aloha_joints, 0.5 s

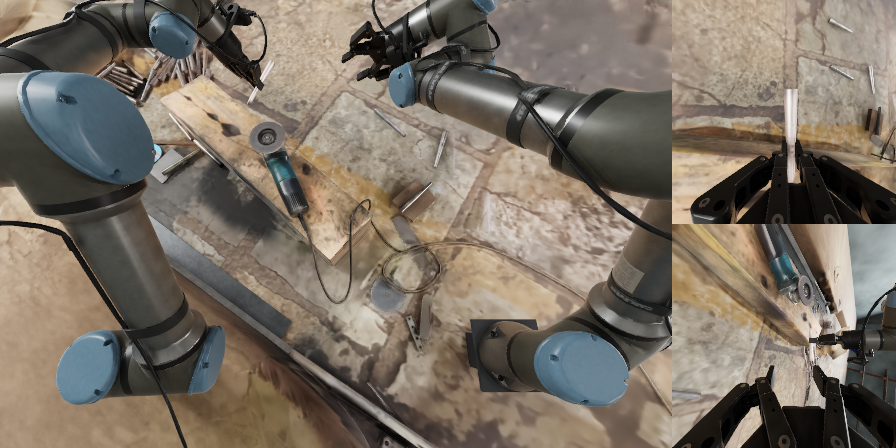R joints -63 -125 -85 -25 127 -132, 690 -45 326, 11 76 -64, 10 64 77, 60. L joints -87 -129 -72 -69 70 32, 742 232 222, 2 -36 -93, -50 -81 30, 14. Camera 76 -5 873, 33 0 -94, 0 -100 0
[-1.525, -2.253, -1.258, -1.209, 1.226, 0.558, 0.16, -1.105, -2.187, -1.478, -0.439, 2.214, -2.303, 0.69]

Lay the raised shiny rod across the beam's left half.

[-1.372, -2.290, -1.267, -1.159, 1.588, 0.935, 0.00, -1.105, -2.187, -1.478, -0.439, 2.214, -2.304, 0.69]
